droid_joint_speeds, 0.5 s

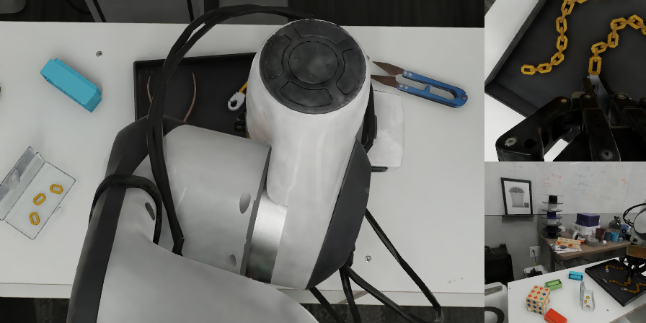R joints 10 41 -13 -109 16 148 34, 624 -26 23, 0 2 -100, 74 67 1, 13. Camera 448 5 858, 22 2 -98, 1 -100 -2

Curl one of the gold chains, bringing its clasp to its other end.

[-0.12, 0.00, 0.15, 0.03, -0.17, 0.00, -0.59, 1.00]
